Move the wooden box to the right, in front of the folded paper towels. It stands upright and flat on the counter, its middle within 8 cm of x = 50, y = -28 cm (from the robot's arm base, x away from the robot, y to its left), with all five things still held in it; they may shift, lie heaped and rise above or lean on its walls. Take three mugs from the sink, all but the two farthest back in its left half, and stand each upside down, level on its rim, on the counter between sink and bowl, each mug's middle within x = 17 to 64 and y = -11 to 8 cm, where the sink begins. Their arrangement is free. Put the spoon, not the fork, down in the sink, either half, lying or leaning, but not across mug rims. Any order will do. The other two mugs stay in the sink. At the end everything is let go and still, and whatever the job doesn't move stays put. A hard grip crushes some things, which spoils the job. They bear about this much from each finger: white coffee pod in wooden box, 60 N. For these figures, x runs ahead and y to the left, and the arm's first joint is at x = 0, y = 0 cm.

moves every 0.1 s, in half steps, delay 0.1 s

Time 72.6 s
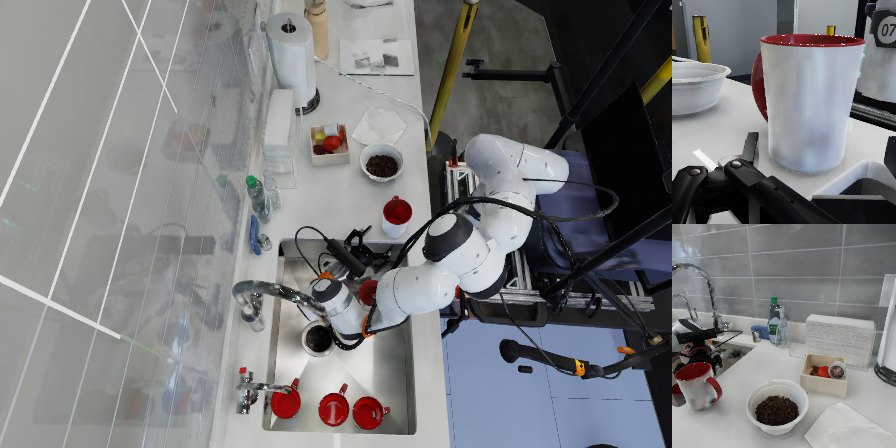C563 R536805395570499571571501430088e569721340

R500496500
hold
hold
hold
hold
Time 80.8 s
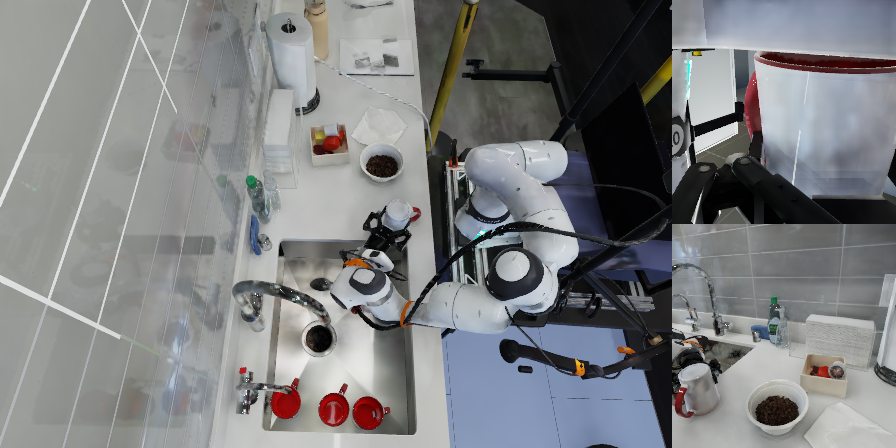C563 R548799411556501583417499556081e602729327

R494498493
R496498494
R498498495
R502496496
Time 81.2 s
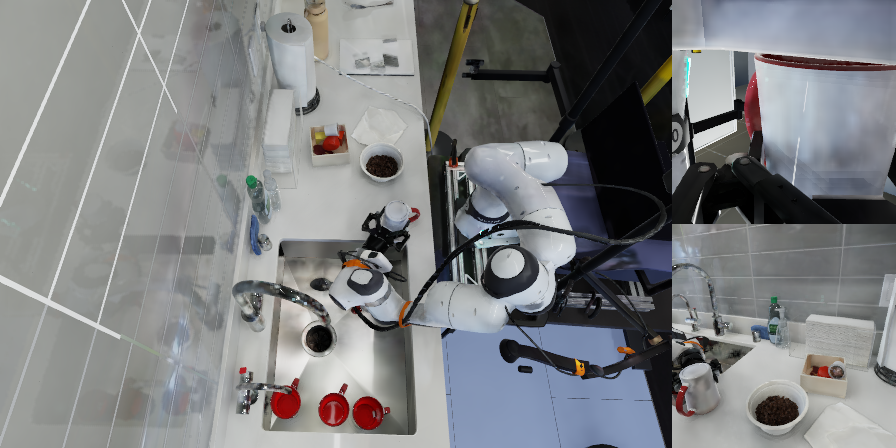C563 R547800411557501582418500557081e600728328

R503496499
R504496500
R504496502
R504496502
R504496502500500500514
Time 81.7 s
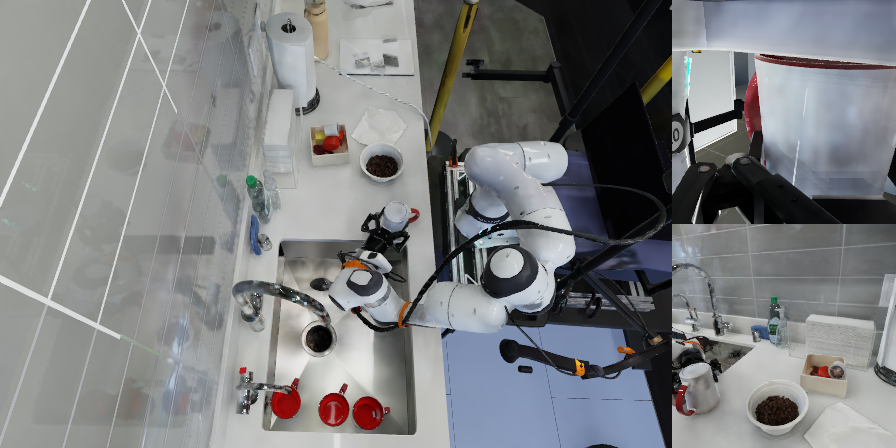C563 R547800411556501583417500556081e599728328

R504496502500500500507
R504496502500500500507
R502496501
hold
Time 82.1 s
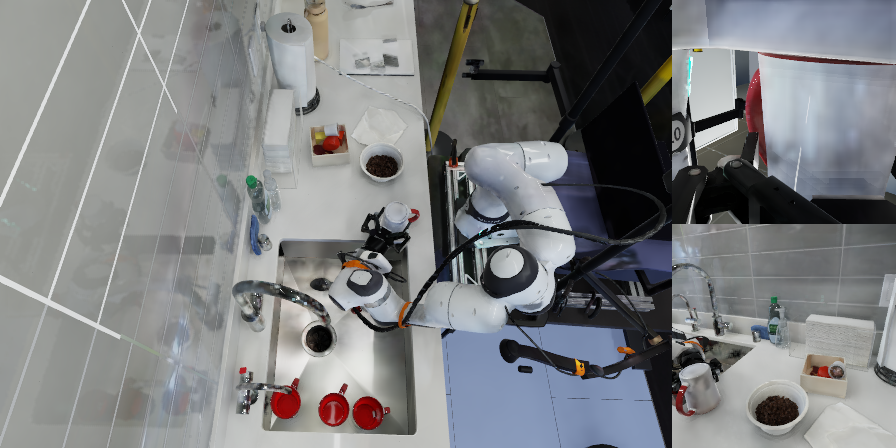C563 R547800410557500582418500557088e600728328

hold
hold
hold
hold
hold
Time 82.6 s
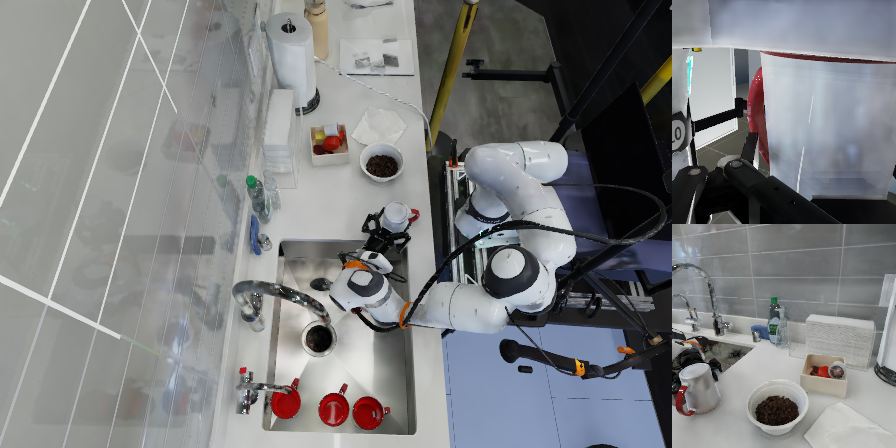C563 R548799410557500582418500557088e600728328

hold
R484494481
R471490460
R453482440
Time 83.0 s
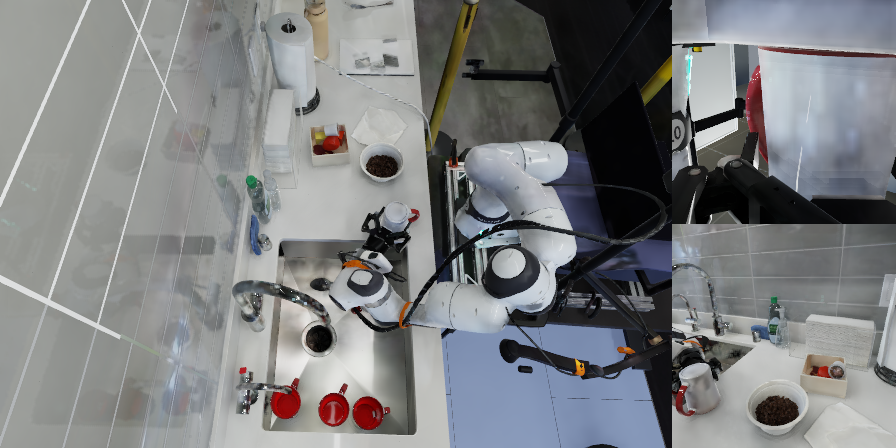C563 R547799410557500582418499557088e600727328

R439476427
R500500500500500500500
R500500500
R493504491
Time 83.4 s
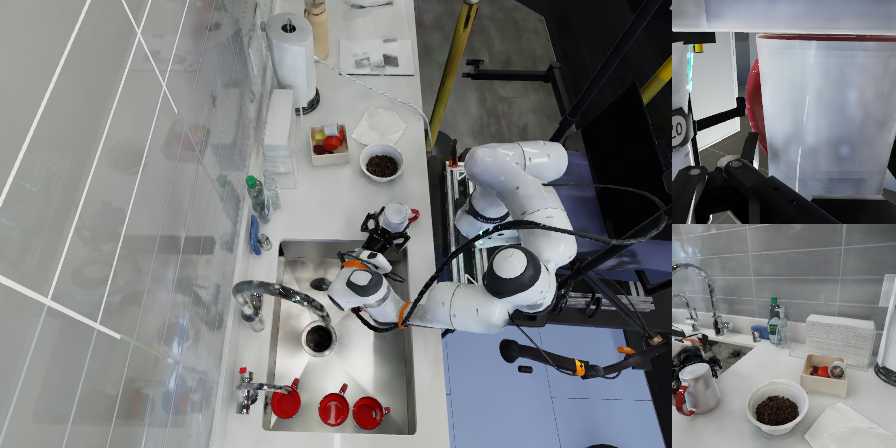C563 R547798410557500582418498557088e600727328

R492504493
R494504493
R494504493
R495504496
R495504496
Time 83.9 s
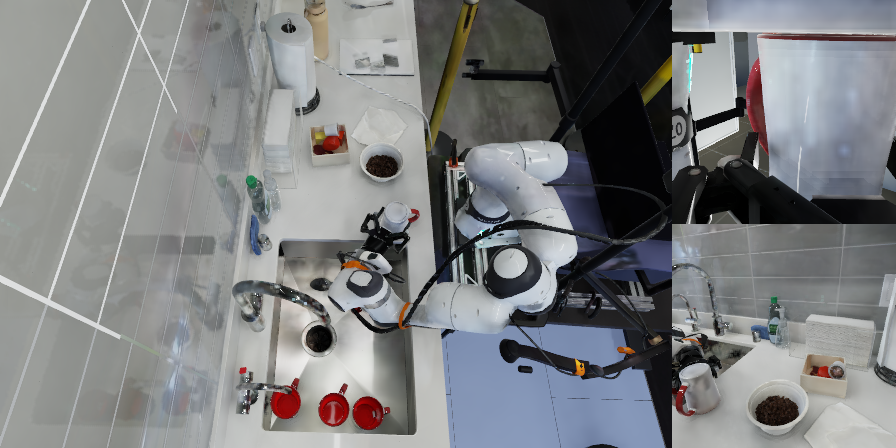C563 R547798409556501583417499556088e601727328

R497502497
hold
hold
hold
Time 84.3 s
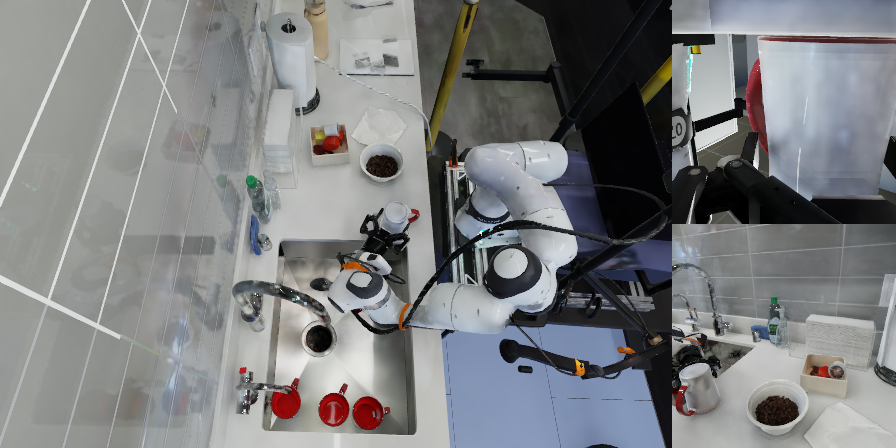C563 R546798409556501583417499556088e600727328

hold
R499500497500514500500
R499500493500528500500
R494500489500532500500
R486502488499532502500
R485504485499528502500
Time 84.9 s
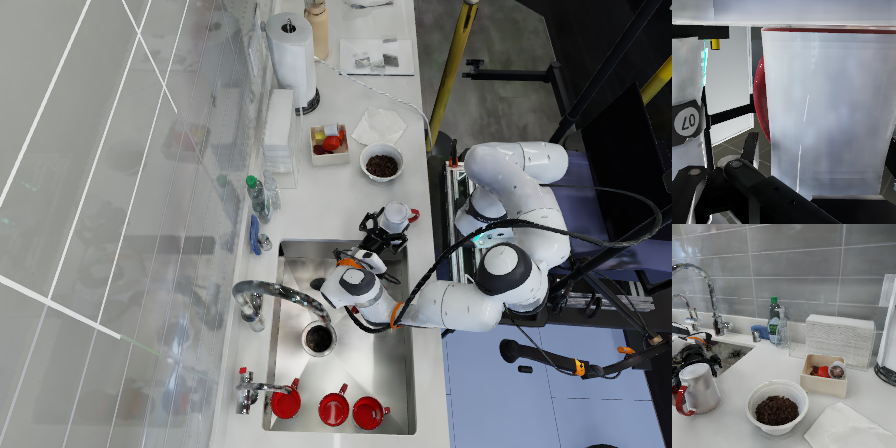C563 R546797408564500577423500564088e594727329

R491506485499520502500e448498516
R492508482501512503500e462498513
R496506479503508503500
R495504476503508503500
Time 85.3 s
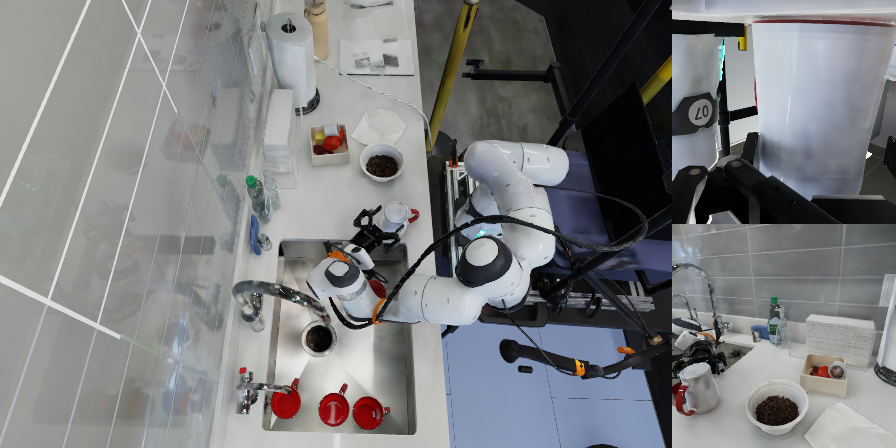C563 R543796408572501569431501572088e585727331

R495502476503508503500
R492502477503508503500
R491502479503510503500
R492502484505508504500
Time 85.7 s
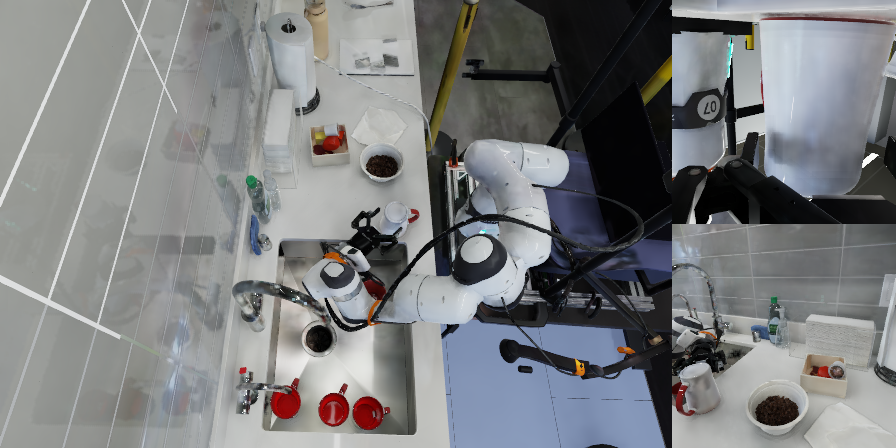C563 R542795405574501567433501574088e583727332

R492500484505508504500
R490498483505506504500e476490512
R490498483505506504500e478490511
R488496482505504504500
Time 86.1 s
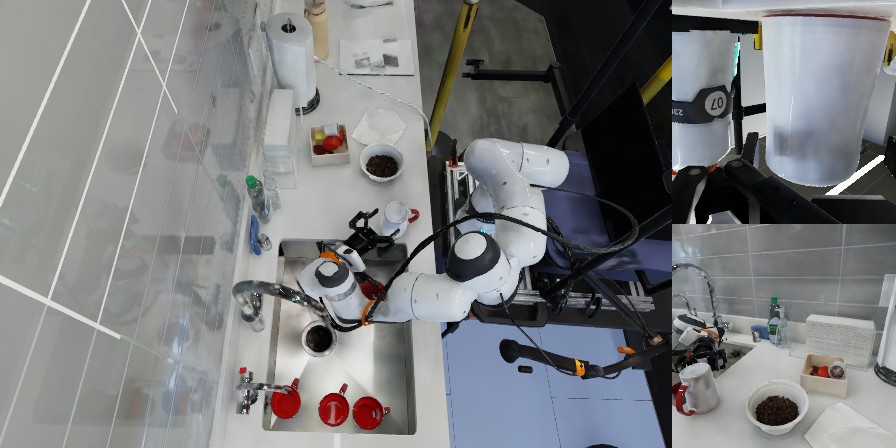C563 R540795404576501565435501576088e579727334

R488494482505504504500
R488494482506504502500
R487492484506504502500
R485492483506504502500
